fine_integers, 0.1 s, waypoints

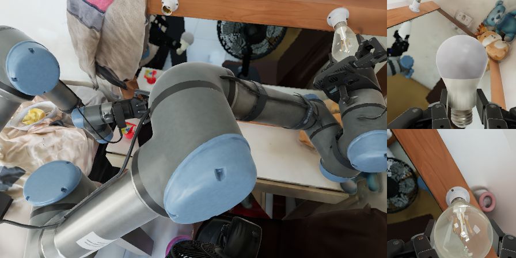R 361 -899 567, 100 -9 4, -8 -49 87, 63. L 387 -389 274, 29 -95 3, -53 -19 -82, 35. Camera -163 -570 913, 57 6 -82, 10 -99 -1
36061,-89870,56731,15606,8135,15487,6283,38679,-38900,27353,8913,-18405,20900,3475

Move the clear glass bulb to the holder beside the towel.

35175,-89809,56745,15634,8078,15484,2406,38655,-38935,27334,8949,-18481,20860,4
